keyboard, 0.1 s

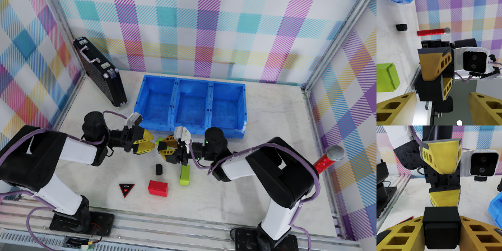R -69 677 372, -99 8 13, 13 2 99, 31. L -110 660 385, 100 2 -8, 1 -100 -6, 56. Camera 833, 2 82 57, 100 -2 0

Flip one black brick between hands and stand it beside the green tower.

R> d7 f2 s7 l4 x7 L> d3 f5 w2 j4
